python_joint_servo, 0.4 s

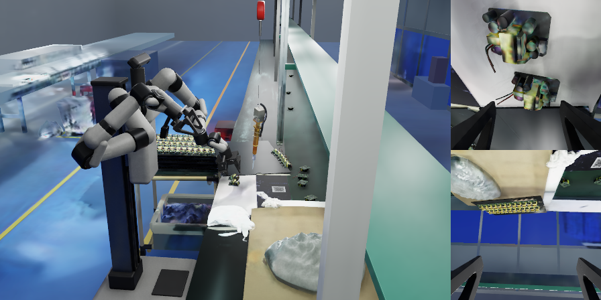R joints 51 73 127 -141 8 -67 -72, 280 -252 353, 78 -1 -62, 1 100 -1, 89. L joints -36 41 -79 -125 -74 72 -86, 383 97 41, 32 19 -93, -94 16 -29, 60. Camera 540 -1687 804, -10 93 -34, 99 11 0
right.servo_j([0.894, 1.274, 2.221, -2.463, 0.144, -1.167, -1.250])
right.gripper.move(0.089)
left.servo_j([-0.633, 0.709, -1.375, -2.181, -1.296, 1.263, -1.497])
left.gripper.move(0.060)

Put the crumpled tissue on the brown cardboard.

left.servo_j([-0.756, 0.813, -1.432, -2.304, -1.208, 1.302, -1.488])
left.gripper.move(0.061)
